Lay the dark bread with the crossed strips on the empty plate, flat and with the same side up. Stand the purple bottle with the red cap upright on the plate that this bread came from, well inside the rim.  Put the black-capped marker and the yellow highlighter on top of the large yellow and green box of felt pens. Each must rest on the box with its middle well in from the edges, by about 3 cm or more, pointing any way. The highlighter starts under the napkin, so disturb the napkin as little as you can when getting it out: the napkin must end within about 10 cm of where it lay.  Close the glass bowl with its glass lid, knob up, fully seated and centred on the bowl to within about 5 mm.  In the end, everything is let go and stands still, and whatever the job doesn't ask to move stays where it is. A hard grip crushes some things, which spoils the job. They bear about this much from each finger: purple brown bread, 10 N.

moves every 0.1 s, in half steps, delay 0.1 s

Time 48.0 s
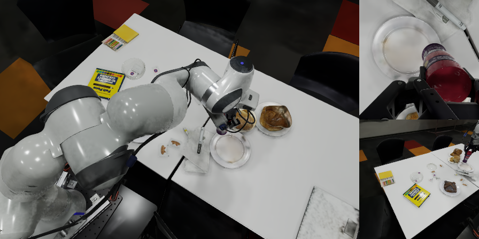C564 R544730354503600497461504592049e449621293

R568590438506494507490
R544622474508494508490
R525618502508494508490
R519602517507494505490
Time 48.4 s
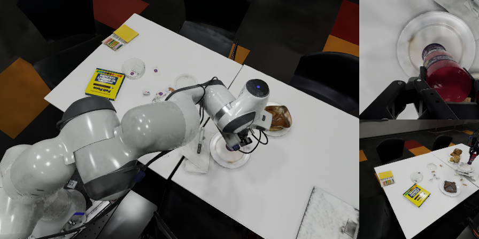C564 R552743341501600497461503592049e454628290

R520570515505494502490
R523546512503492499490
R523526508503492499490
R522514505503494499490
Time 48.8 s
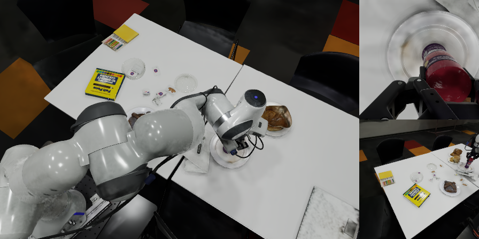C564 R552751343499600499461501592049e458633291

R521510503503494499490
R521510503503494499490
R519512502503494499490
R518512504503494499490
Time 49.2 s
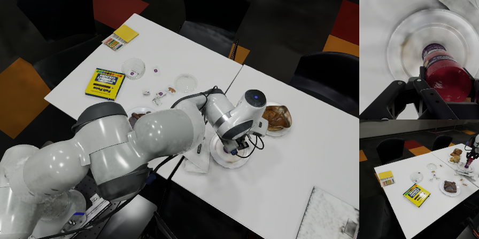C564 R553751343500600499461501592049e458634291

R514512502
R512510503
R505506502
R503500503
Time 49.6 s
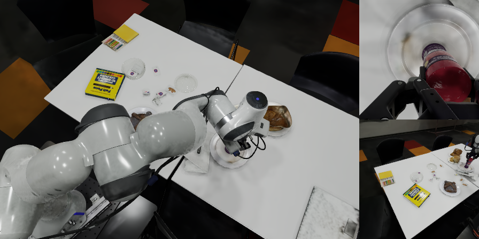C564 R555753343500600499459501591049e459636291

hold
R497496501
R496498500
R496498500
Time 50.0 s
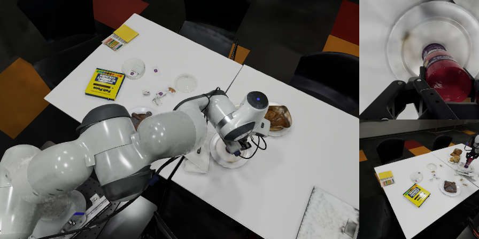C564 R555753343501600500458500591049e459636291

R496498500
R496498500
R496498498
R496498498
R496498498
R496498498499500502525
R496498498499500502525
R496498498499500502525
R496498498499500502517
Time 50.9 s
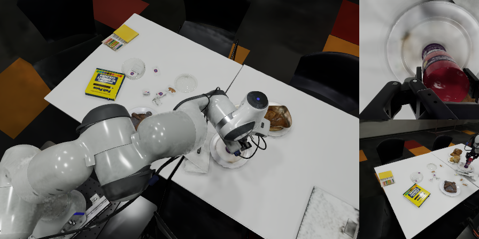C564 R555753343501600500458500591062e459636292

R496498498499500502508
R496498498
hold
hold
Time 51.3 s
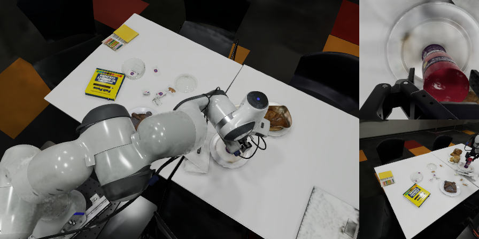C564 R555753343500600500458500591075e459636292

hold
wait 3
R500488500
R498478499
R498446499
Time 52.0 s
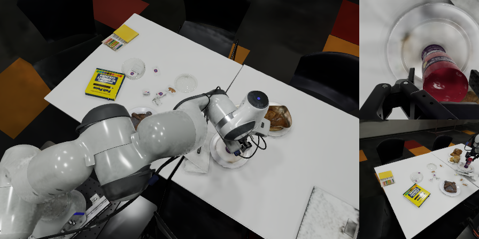C564 R555752343500600499459500591075e459636292

R498416499
R475402507500482500500
R451398513501464498500
R415442520502444501465
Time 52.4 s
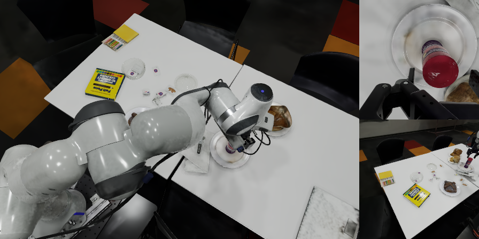C564 R555741344500600499455501589075e456631291

R388486517502430501465
R374522513499422502469
R373538512501416498478
R377542512500414496488
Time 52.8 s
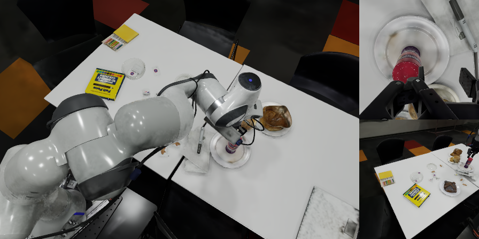C564 R541737349498600500428498569048e450622289

R381540512501414494500
R398542508501424492500
R414546506501434492500
R445542500501456492500e486486496
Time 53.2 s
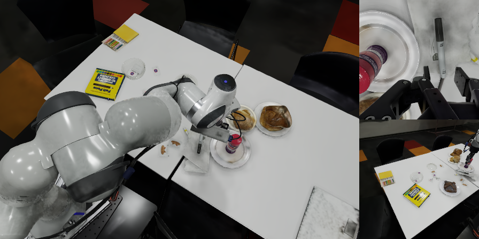C564 R524744352497600499407497536040e447618288

R472540499501474492500e496496500
R492522499501486492500
R503510499501492492500
R507504503501494492500
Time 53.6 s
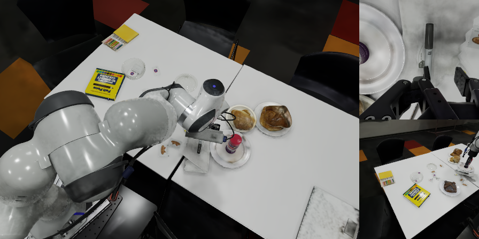C564 R518750352497600499403497524040e446617288

R507502503501496492500
R507502503501496492500
R507502503501496492500
R505502502501496494500
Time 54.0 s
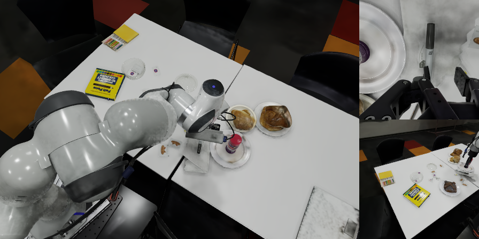C564 R519750352498600499403498522040e446617288

hold
hold
hold
hold
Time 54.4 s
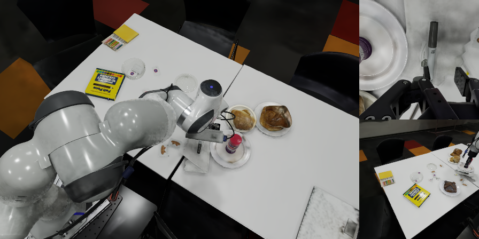C564 R519750352500600500402500520040e446617288

hold
R501508498
R502520496
R504548495501500498500
R505566498
R504570502
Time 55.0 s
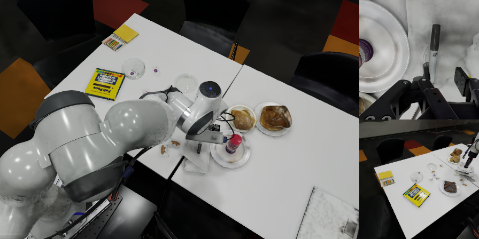C564 R519752351501600499402502520040e447617288

R504572506
R504566511
R508558512
R510550513
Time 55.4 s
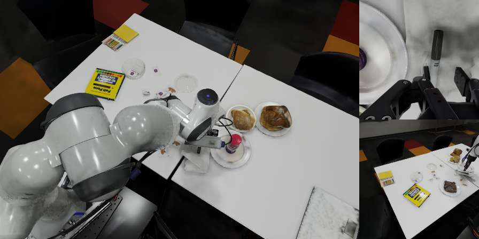C564 R519760349502600499402502519040e450621289

R511544514
R513536515
R513534515
R511534514
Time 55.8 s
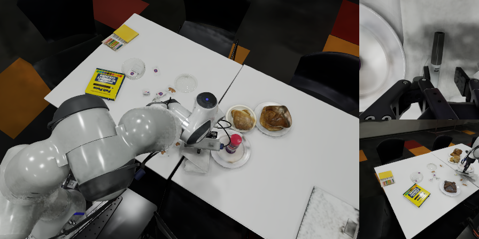C564 R519765349502600499402502519040e451623289

R511536514
R511536514
R511532514
R511526514
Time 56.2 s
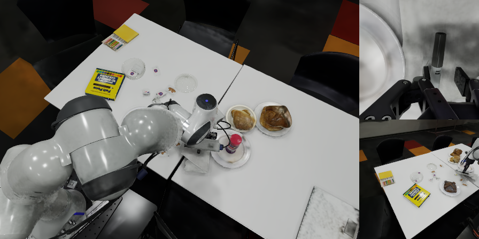C564 R519767349502600499402502519040e452625290

R511520514
R511518514
R510516511
R506512507
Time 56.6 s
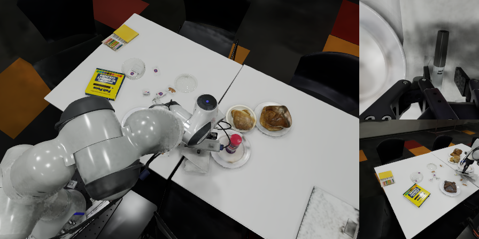C564 R519769350502600500402502520040e453626290

R503508503
hold
hold
R496496498
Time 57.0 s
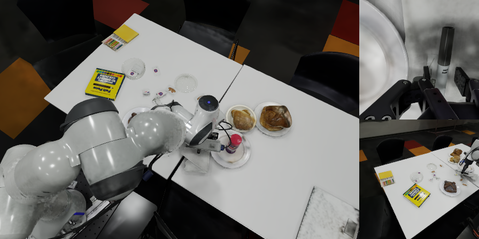C564 R521770351501600500402501520040e455628290

R496496498
R496496498
R496496498
R495496498
R496496498
R496496498
R496496498
R496496498
R499496497
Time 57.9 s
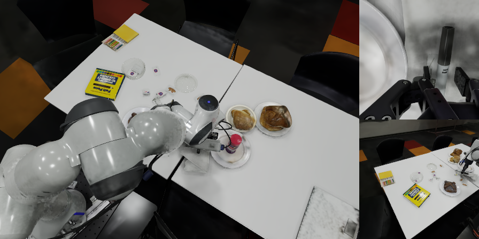C564 R520770351501600500402501520040e455628291

R499496497
R499496497
R499496497500500500460
R499496497500500500460
R499498497500500500464
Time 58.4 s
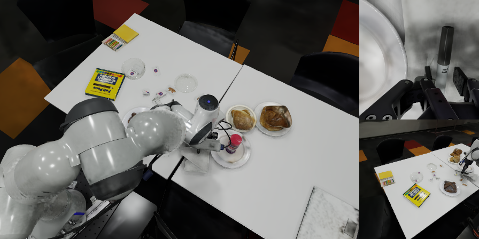C564 R520770351501600500402501520031e455628291

R499498497500500500473
R499498497500500500482
R499500497500500500485
R498500499500500500485
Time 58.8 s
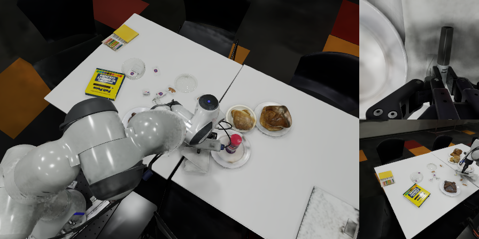C564 R520770351501600500402501520014e454628290

R498500499500500500485
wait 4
R500486500
R500472500
R500432500
R498396499
R475362513
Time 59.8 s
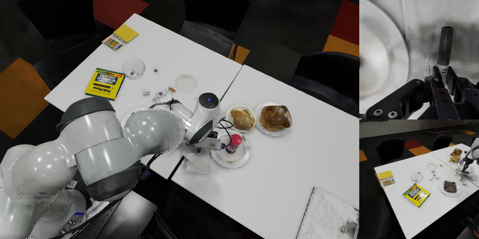C564 R521766351501600500402502520014e453625290

R450340524
R399376552
R359418574
R331464588
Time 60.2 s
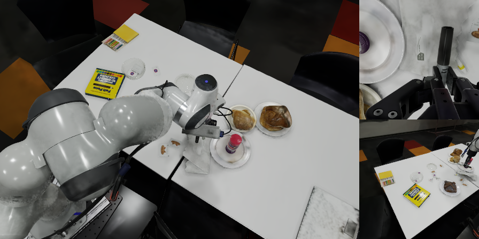C564 R514746357502600500402502521014e443614289

R321490594
R325498600
R333496604504506500490
R339494604506506501490e436476551
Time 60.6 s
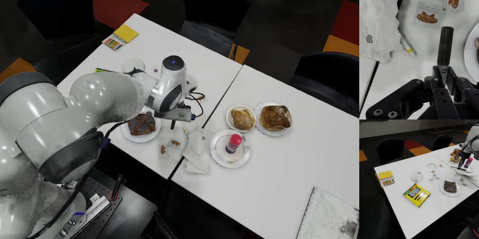C564 R487744370501600497402501519014e433607294

R342490608507506499490e440480552
R344490608507506499490
R345490609505506498490
R345490611505506498490
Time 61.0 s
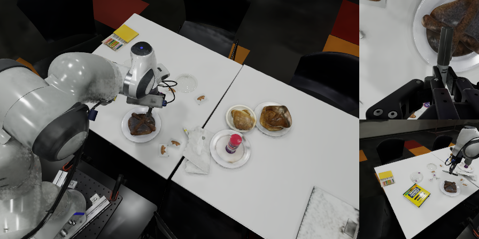C564 R462744385501600498402501520014e426605302

R343492615506504501490
R343492615506504501490
R346494618504504500490
R348496623
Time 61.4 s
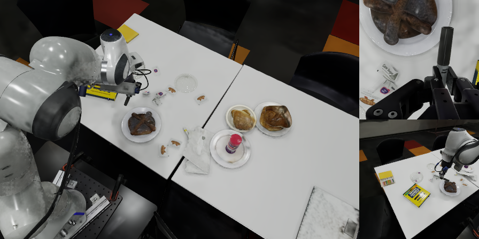C564 R436743399501600498402501521014e419605309

R346502627
R345508631
R345514631e479558598
R359544624500504504490e484572607
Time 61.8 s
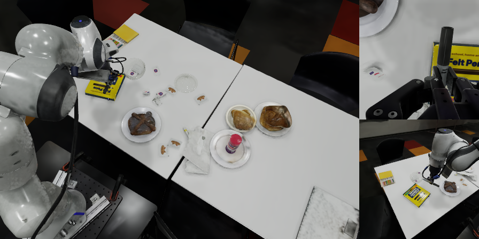C564 R411741414503600500402503522014e414607317

R376570614
R421610586
R460640561
R492636544
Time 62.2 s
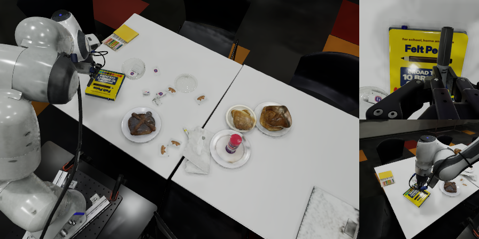C564 R393748425503600500403503522014e411615329

R503618538
R503586538505502504490
R499562537
R496538535
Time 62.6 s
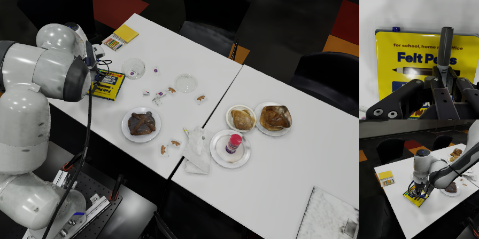C564 R393763426501600498403502523014e413624337

R495524531
R494518528
R497516527
R497516527
